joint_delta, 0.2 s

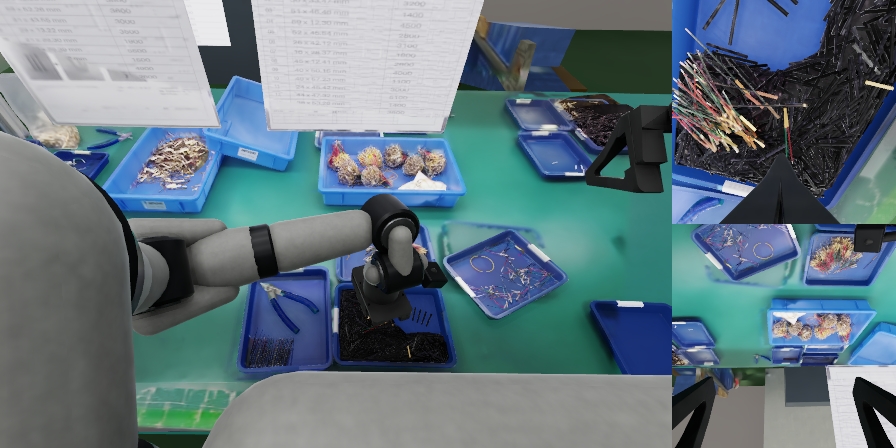R joints 59 92 125 -127 34 -67 -99, 319 -241 412, 54 4 -84, -3 100 2, 89. L joints -36 19 -68 -107 56 89 19, 345 -17 69, 1 -1 -100, -95 -31 -1, 0. Torso joints 630. Base. Camera 62 58 615, 68 0 -74, 1 -100 1

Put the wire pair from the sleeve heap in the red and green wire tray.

R500500500500500500500499 L500501500500502502500500 B500500500
